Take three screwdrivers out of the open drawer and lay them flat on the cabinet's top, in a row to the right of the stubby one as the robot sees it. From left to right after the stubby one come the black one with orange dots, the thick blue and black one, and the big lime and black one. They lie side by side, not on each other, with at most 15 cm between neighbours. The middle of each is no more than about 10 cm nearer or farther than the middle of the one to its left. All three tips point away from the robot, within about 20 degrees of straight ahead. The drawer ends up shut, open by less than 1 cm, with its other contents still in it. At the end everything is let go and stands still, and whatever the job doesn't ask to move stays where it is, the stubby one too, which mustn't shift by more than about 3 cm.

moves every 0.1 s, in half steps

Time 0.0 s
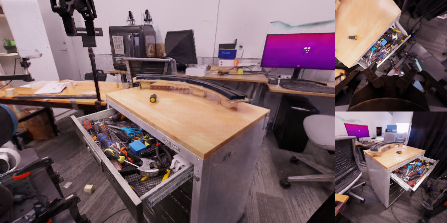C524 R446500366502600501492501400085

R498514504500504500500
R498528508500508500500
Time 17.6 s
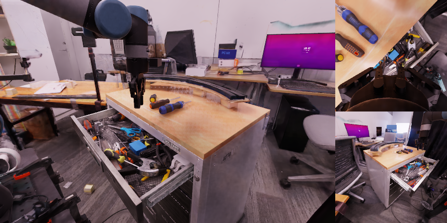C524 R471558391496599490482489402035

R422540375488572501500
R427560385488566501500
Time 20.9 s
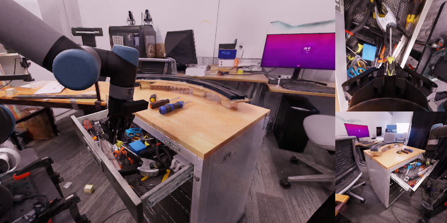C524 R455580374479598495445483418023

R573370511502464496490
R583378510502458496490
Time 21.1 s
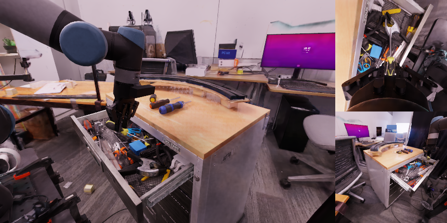C524 R461569375480598493455484412023

R574388509502462496490
R552424506502472498490
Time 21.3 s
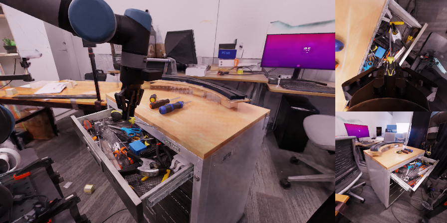C524 R468559375482598491465485408023

R536448504502482500490
R514480501502492500490
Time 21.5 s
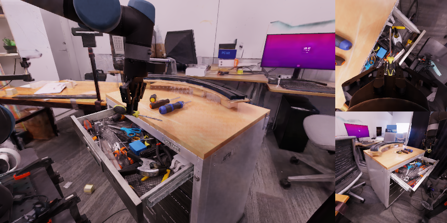C524 R470555376483598491469486406023

R508490500
hold
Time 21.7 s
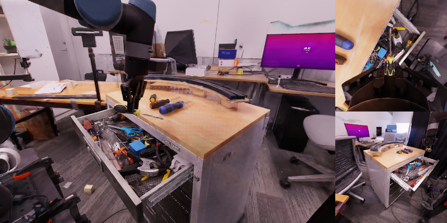C524 R471555376483598491470486406023

hold
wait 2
R514500507500492500490
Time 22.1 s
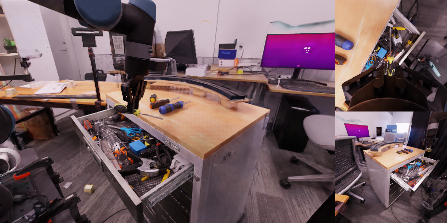C524 R471555376483598491471486405023

R527502515500484500490
R560502533502462498490
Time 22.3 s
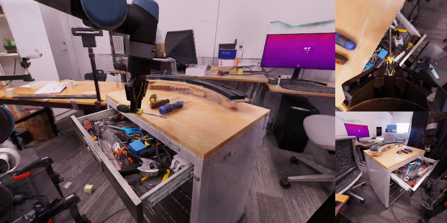C524 R474555377484598490476487404023

R584502546504448496490
R617502563506428496490
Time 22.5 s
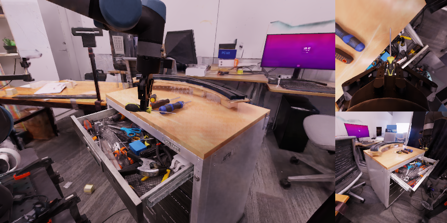C524 R482555382487599489494488401023

R629502568504420496490
R639504574504412494490
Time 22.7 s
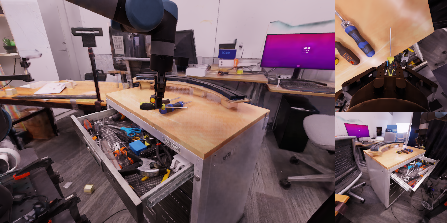C524 R494555388491599488519490402023

R638504576506414494490
R619528567506426496490
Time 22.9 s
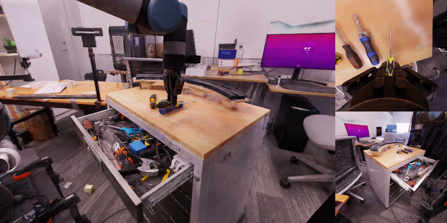C524 R506555394496599488544491411023

R601548557504438498490
R555564532502464498490
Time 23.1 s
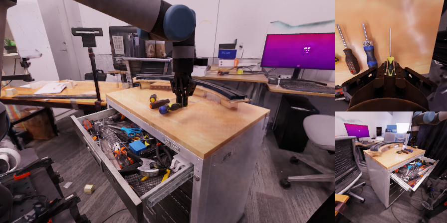C524 R515560399499599489559492420023

R529560517500482498490
R502546504
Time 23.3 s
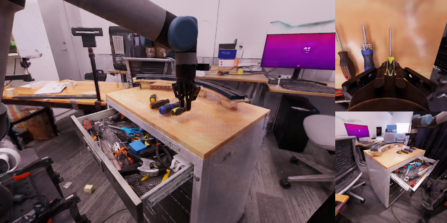C524 R517565400500599489562491422023

R502534502
R498518500500498502518
